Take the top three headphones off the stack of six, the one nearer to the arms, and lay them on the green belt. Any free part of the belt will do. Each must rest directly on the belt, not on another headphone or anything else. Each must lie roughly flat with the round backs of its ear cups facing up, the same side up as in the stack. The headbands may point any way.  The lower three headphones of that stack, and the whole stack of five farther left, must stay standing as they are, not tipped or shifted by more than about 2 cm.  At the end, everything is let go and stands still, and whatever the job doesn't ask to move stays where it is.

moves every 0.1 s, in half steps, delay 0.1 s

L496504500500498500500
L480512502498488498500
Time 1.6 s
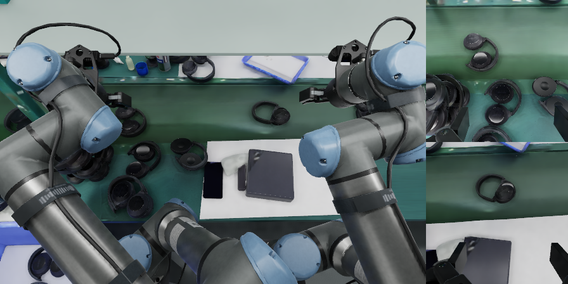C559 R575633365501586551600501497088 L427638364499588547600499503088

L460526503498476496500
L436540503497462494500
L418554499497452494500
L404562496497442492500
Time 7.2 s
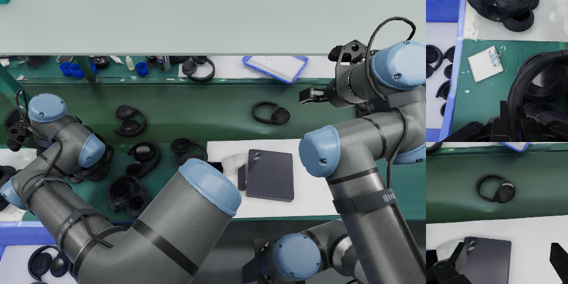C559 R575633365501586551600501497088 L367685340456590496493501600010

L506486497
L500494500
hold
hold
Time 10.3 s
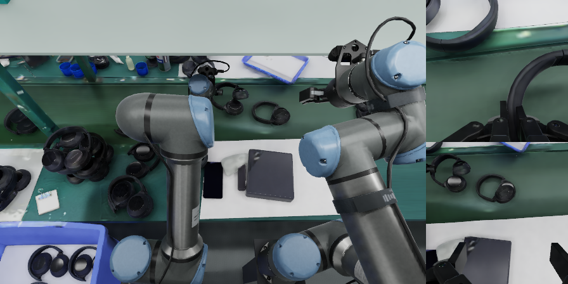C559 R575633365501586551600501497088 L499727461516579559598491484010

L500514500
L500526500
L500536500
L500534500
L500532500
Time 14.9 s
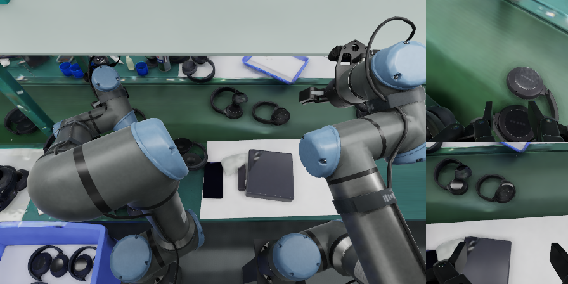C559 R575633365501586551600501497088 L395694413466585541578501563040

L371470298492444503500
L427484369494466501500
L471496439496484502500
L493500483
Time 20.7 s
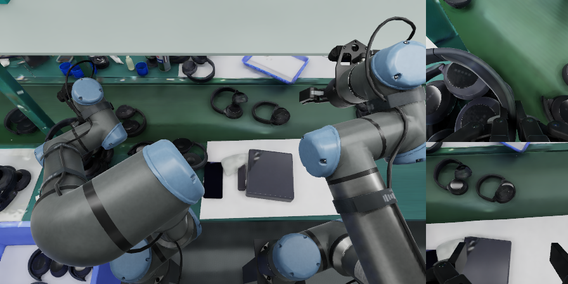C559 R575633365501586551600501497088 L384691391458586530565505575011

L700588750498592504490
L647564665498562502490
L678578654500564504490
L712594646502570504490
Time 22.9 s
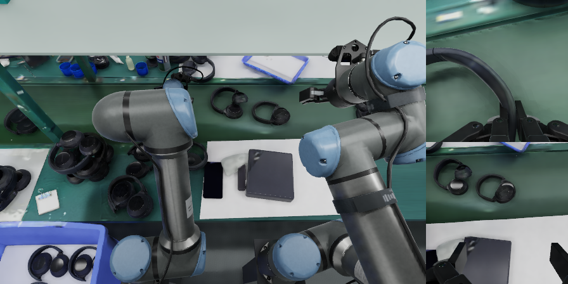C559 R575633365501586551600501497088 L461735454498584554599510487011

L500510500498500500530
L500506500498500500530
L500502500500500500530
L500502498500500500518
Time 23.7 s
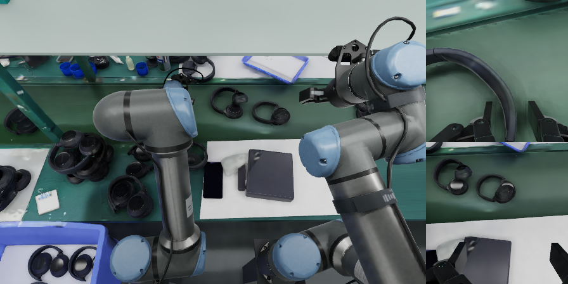C559 R575633365501586551600501497088 L461737454498585553599510487040

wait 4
L500488500
L500476500
L500464500
L500462502
L500462502
L500462502
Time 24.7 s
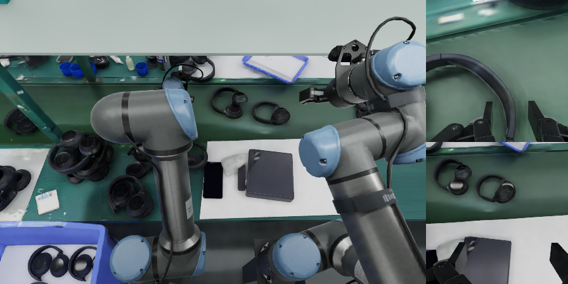C559 R575633365501586551600501497088 L461732453498585553599510487040

L500460502
L500468502
L500482502
L500492502
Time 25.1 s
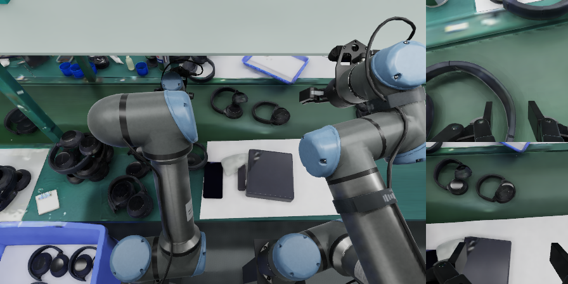C559 R575633365501586551600501497088 L461727453498585553599510487040

L500494502
L500496502
L500496502
L500496502
L500496502
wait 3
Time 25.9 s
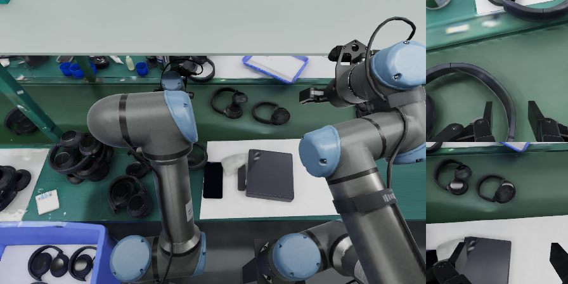C559 R575633365501586551600501497088 L461726454498585553599510487040

hold
L476492494498492500500
L412476474496474496500
L323452439493446491500
L244432390489420487500
L317450414493442491500
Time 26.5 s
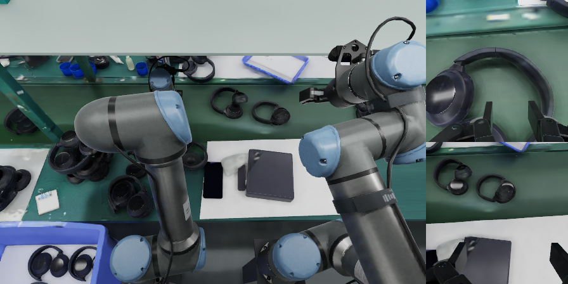C559 R575633365501586551600501497088 L442720447490586550600507507040

L300446377493432489500
L278444325493414485500
L301448339493422487500
L325454315495418490500
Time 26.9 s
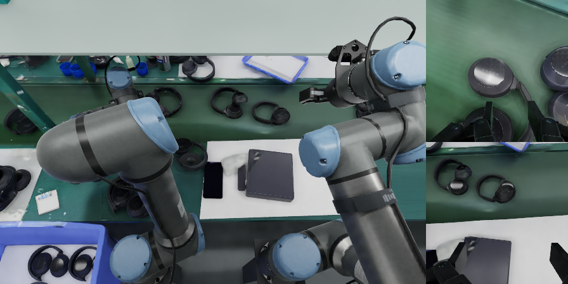C559 R575633365501586551600501497088 L402709422476590537585501553040

L339460274493408489500
L359462297495418490500
L400472301497422492500
L425482295497422492500
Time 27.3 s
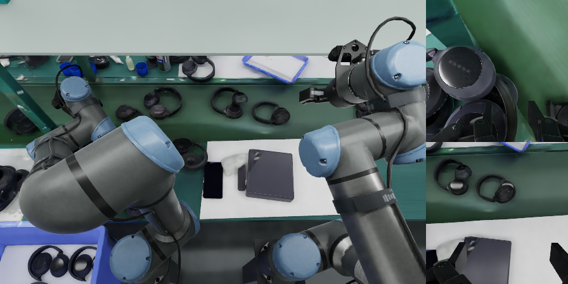C559 R575633365501586551600501497088 L376702388467592520549499587040

L420480240497400492500
L459490302499424494500
L484498376498452496500
L495500443498480498500
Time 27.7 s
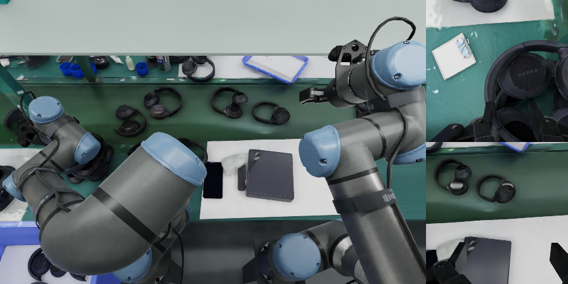C559 R575633365501586551600501497088 L365699350466594501501499600040

L499502486
hold
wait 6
L498512500
L494524499
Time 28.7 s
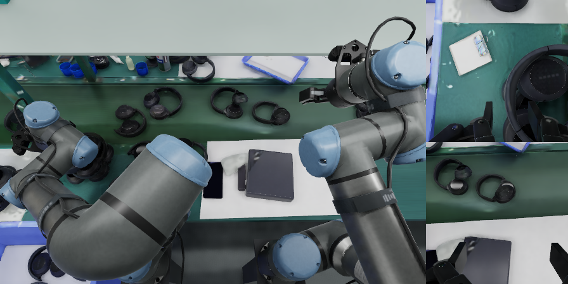C559 R575633365501586551600501497088 L364699346467594499496500600040

L490532499500502500500
L490532499
L492524501
L492524501502502500500
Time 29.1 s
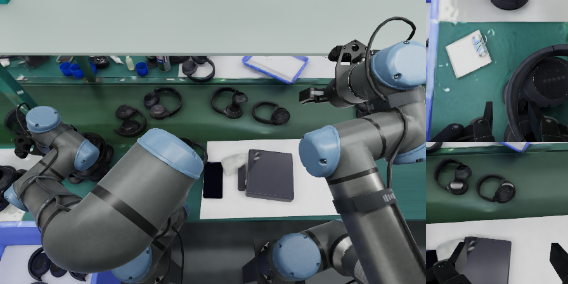C559 R575633365501586551600501497088 L363704345467594499496500600040

L492526501
L490532499500504500500
L490532501
L492524499
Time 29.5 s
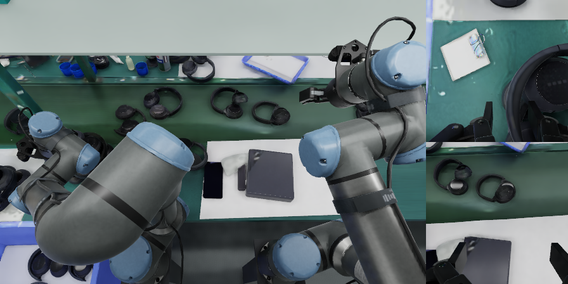C559 R575633365501586551600501497088 L361710345466594500498500600040

L496518500
L500514500
L500510502502502500460
L500504500502502500460
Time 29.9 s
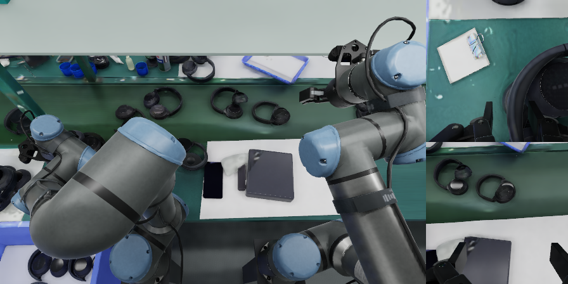C559 R575633365501586551600501497088 L360713345466594500498500600039

L500500500500500500461
L500498500500500500477
L502500502500500500490
L502500502500500500490
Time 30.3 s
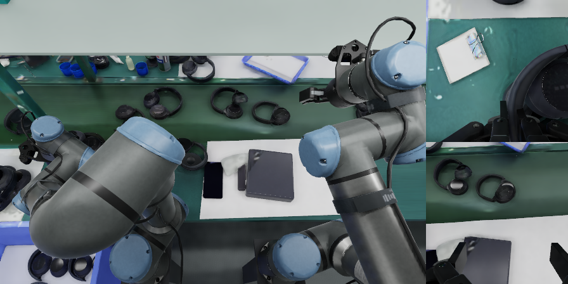C559 R575633365501586551600501497088 L360713345466594500498499600010

L500500502500500500490
hold
hold
hold
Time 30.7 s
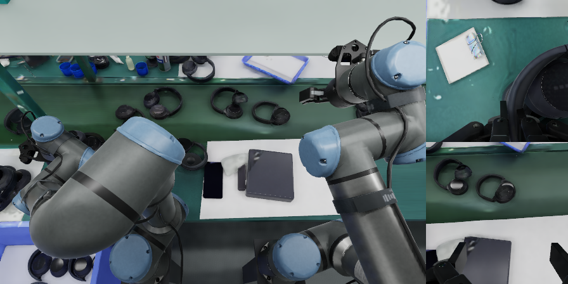C559 R575633365501586551600501497088 L360713345466594500499499600010

hold
L500488500
L500476500
L500472500
L506474499
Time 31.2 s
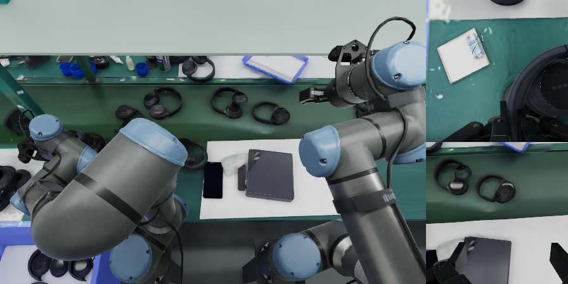C559 R575633365501586551600501497088 L360711345467594500499500600010

L512476495
L519470494
L519470492
L519470492
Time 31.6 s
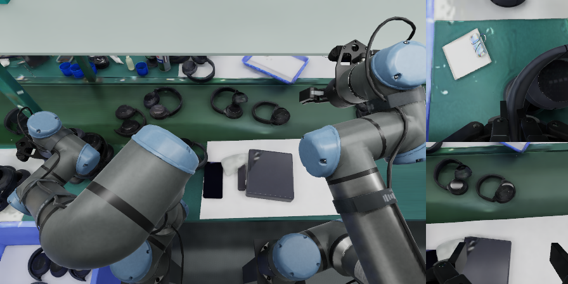C559 R575633365501586551600501497088 L363706344467594500499499600010

L515478493
L514478495
L515476493
L519472492
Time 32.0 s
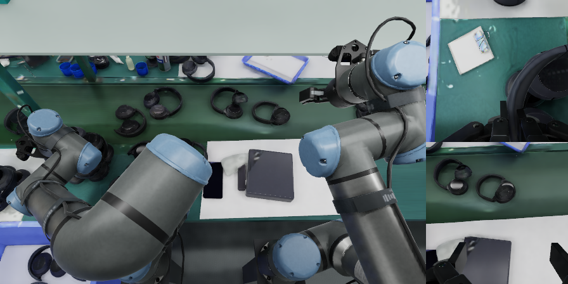C559 R575633365501586551600501497088 L366702343467594500499499600010

L517470491
L519470494
L512476495
L508486497
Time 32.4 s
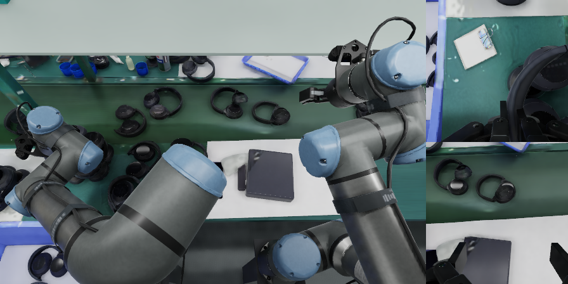C559 R575633365501586551600501497088 L369698342467594500499499600010

L500494498
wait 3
L501500510500502500490
L511506539500512500490
L529514581500526500490
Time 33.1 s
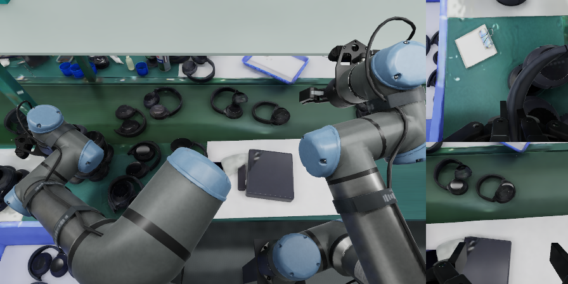C559 R575633365501586551600501497088 L370697343467594500500499600010

L552524623500542502490
L579534655500554502490
L609544678500562500490
L643554689500568500490
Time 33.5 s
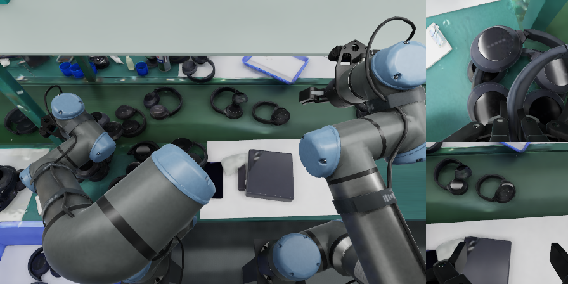C559 R575633365501586551600501497088 L380701365467594509526500597010

L675564687502572500490
L704572674502574500490
L724576651500572500490
L730576624500566500490
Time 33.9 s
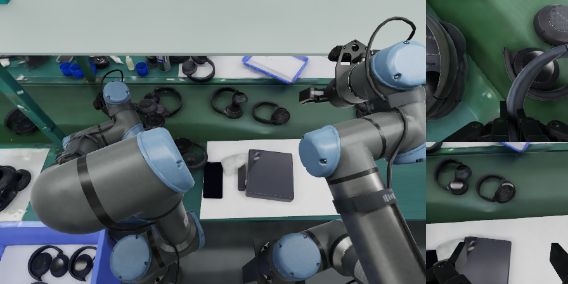C559 R575633365501586551600501497088 L412713397474594523565499576010

L721574593500560500490
L695564563502550500490
L655552539500540500490
L601534521500524500490
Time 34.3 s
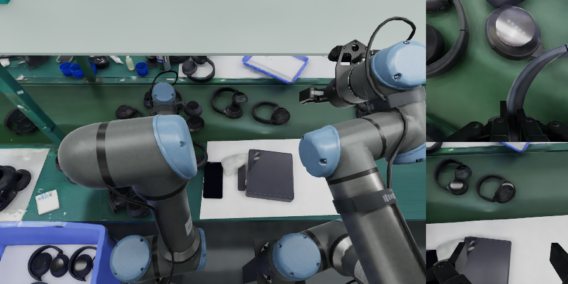C559 R575633365501586551600501497088 L450725413484594531588499548010

L545516508500512500490
L512504501
hold
hold
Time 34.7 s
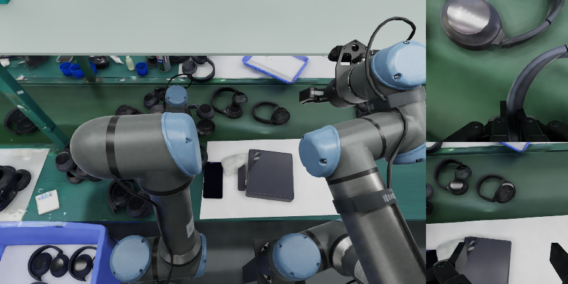C559 R575633365501586551600501497088 L459728415486594532591499541010

hold
L500512500
L500524500
L500536500
L500536498
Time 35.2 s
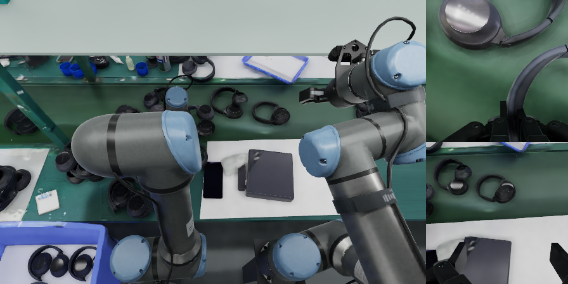C559 R575633365501586551600501497088 L459731415486594532591499541010

L500532498
L500524498
L500520500
L500512500500500500530
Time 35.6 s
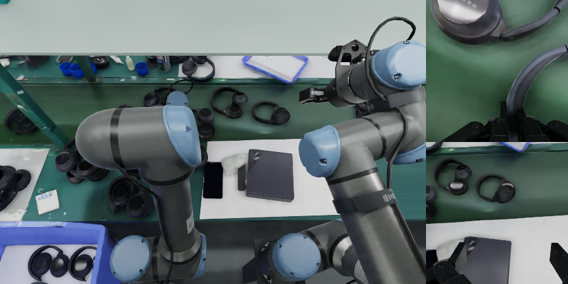C559 R575633365501586551600501497088 L459736415486594532591499541010

L500508500500500500530
L500502498500500500530
L500502498498500500519
L500502498498500500507
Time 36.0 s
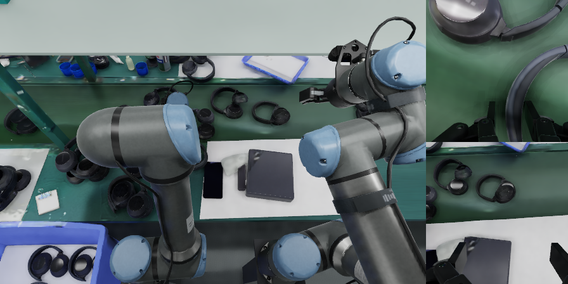C559 R575633365501586551600501497088 L459737415486594532591499541037

hold
hold
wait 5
L500488500
L500476500
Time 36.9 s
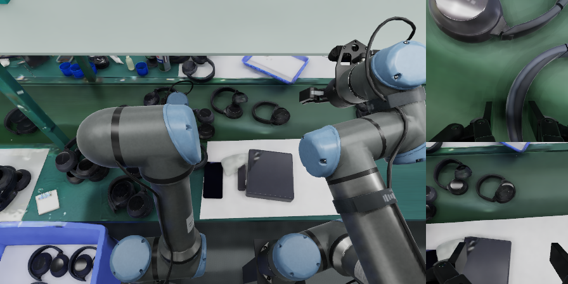C559 R575633365501586551600501497088 L459737415486594531591500541040

L500466500
L500464500
L500464502
L500472502
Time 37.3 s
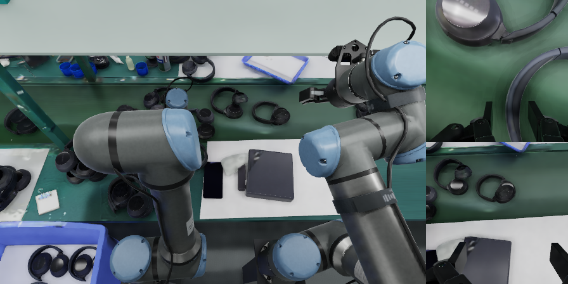C559 R575633365501586551600501497088 L459732415486594531591500541040

L500472502
L500470500
L500464500
L500464500
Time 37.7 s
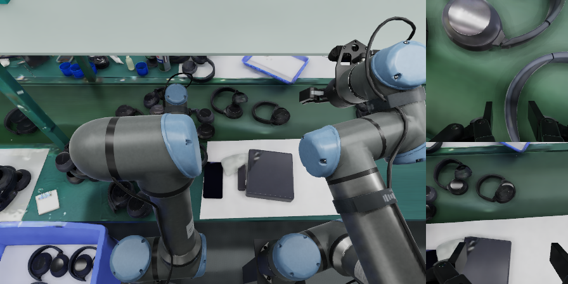C559 R575633365501586551600501497088 L459726415486594531591500541040

L500464500
L500472502
L500486500
L500496500
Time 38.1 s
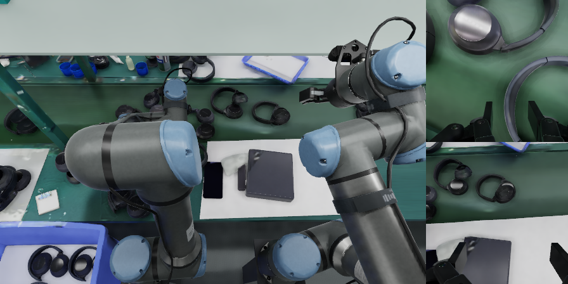C559 R575633365501586551600501497088 L459721415486594531591500541040

hold
hold
hold
hold
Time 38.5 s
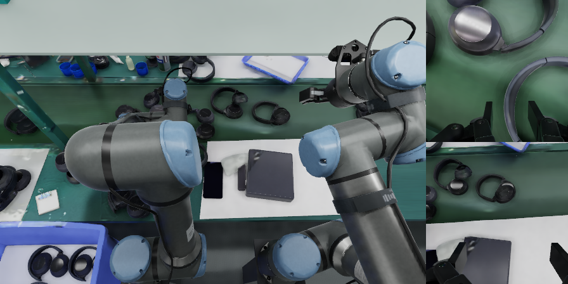C559 R575633365501586551600501497088 L459721415486594531591499541040

hold
hold
hold
hold
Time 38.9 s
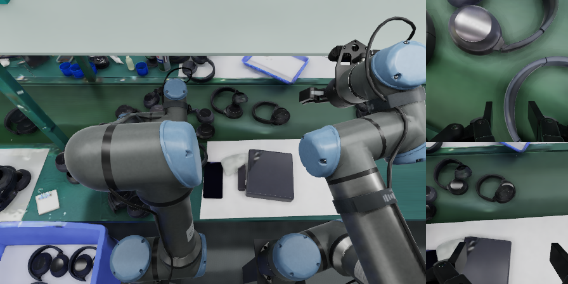C559 R575633365501586551600501497088 L459721415486594531591499541040

hold
hold
hold
hold
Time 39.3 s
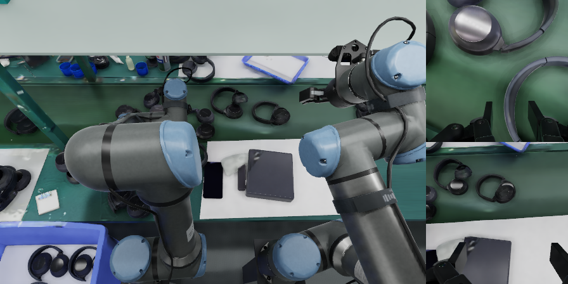C559 R575633365501586551600501497088 L459721415486594531591499541040

done
